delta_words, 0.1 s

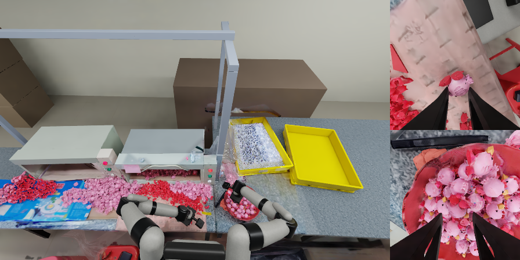R 266 1182 495, 1 100 -1, 61 0 79, 41. L -55 1229 378, -1 100 -1, -53 -2 -85, 27. Camera 1255, -1 72 70, 100 1 0

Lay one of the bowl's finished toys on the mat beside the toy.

R left 1 down 10 away 1 tipaway 1 open 1 L right 3 away 2 tipaway 1 tipright 1 close 5
